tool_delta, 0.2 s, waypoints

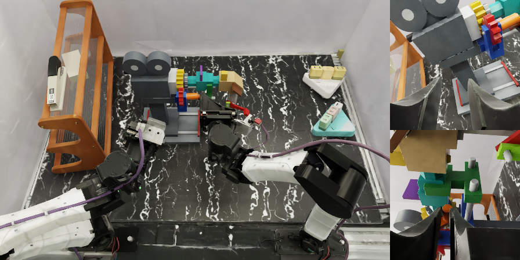R 6 689 525, 2 -2 100, -3 100 2, 11. L -147 649 423, 21 -6 98, 91 37 -17, 32. Camera 921, -3 85 52, 100 4 0

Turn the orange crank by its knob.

R506527491495503491489 L500500500500500501501
